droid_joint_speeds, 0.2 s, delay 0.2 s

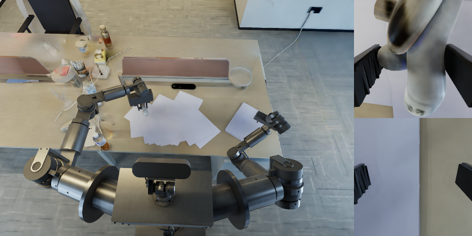R joints 132 -88 -33 -100 -37 96 -22, 532 -637 62, 29 -19 -94, -55 -84 0, 80. L joints 2 74 21 -56 -97 79 -78, 614 236 95, -3 3 -100, 36 -93 -3, 54. Camera -166 -46 1362, 49 2 -87, 4 -100 0

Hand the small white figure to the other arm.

[0.00, 0.00, 0.00, 0.00, 0.00, 0.00, 0.00, 0.16, -0.03, 0.70, 0.08, 0.61, -0.27, 0.10, -0.74, 0.86]
